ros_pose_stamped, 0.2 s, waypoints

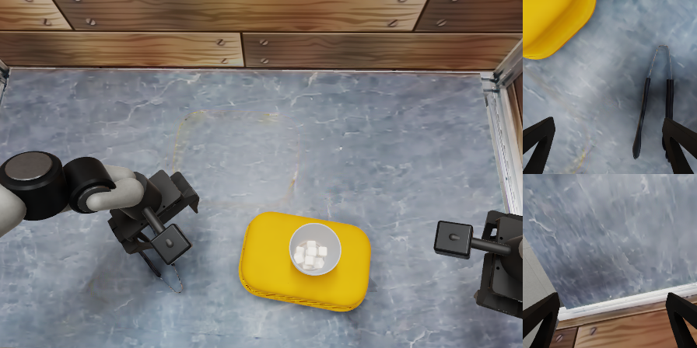R 328 -339 171, 0 0 -100, 96 -27 0, 87. L 386 152 134, -17 -23 -96, -66 75 -7, 88. Camera 254 -24 777, 33 4 -94, 4 -100 -3
right_pose: {position: {x: 0.3281, y: -0.3394, z: 0.1709}, orientation: {x: -0.796, y: -0.606, z: 0.000, w: 0.003}}
right_gripper: {position: 0.0873}
left_pose: {position: {x: 0.3858, y: 0.1522, z: 0.1341}, orientation: {x: 0.346, y: -0.927, z: 0.080, w: 0.119}}
left_gripper: {position: 0.0882}

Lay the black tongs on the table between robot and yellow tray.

right_pose: {position: {x: 0.3283, y: -0.3394, z: 0.1709}, orientation: {x: -0.795, y: -0.606, z: -0.001, w: 0.003}}
right_gripper: {position: 0.0876}
left_pose: {position: {x: 0.3604, y: 0.1938, z: 0.0950}, orientation: {x: 0.339, y: -0.926, z: 0.077, w: 0.150}}
left_gripper: {position: 0.0900}
